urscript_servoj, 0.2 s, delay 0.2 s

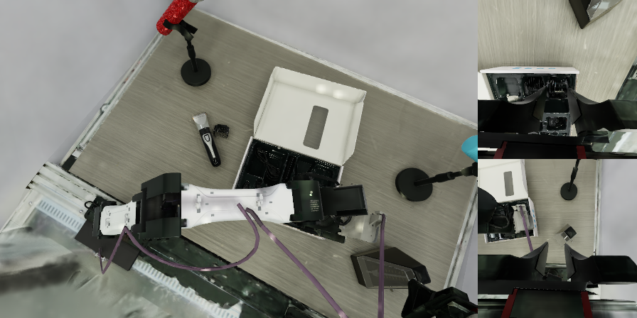R joints -19 46 69 -64 -15 -12, 200 -334 284, 77 1 -64, 1 -100 0, 39. L joints -59 134 118 -45 11 19, 264 -168 83, 8 -51 -86, -99 -16 1, 46. Camera 144 -3 770, 23 13 -97, 47 -88 -1
servoj([-0.3366, 0.8109, 1.2048, -1.1213, -0.2633, -0.2177]) # right
rq_move(143) # right
servoj([-1.0226, 2.3356, 2.0632, -0.7929, 0.1967, 0.3395]) # left
rq_move(122) # left

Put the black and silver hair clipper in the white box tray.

servoj([-0.3377, 0.8108, 1.2048, -1.1241, -0.2633, -0.2177]) # right
rq_move(142) # right
servoj([-1.0296, 2.3297, 2.0228, -0.7596, 0.1819, 0.3301]) # left
rq_move(79) # left
